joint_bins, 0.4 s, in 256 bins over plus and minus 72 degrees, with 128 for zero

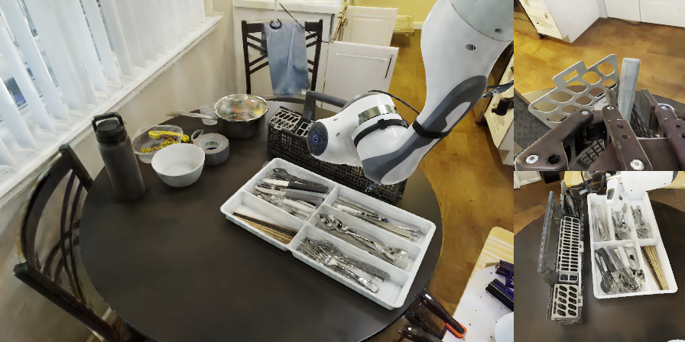R joints -2 16 -5 -136 -63 109 -11, 386 -249 178, -31 -83 -46, -85 46 -26, 28. Camera 201 548 742, 51 -57 -64, -76 -65 -1

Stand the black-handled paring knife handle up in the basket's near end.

130 124 134 133 139 123 125 80
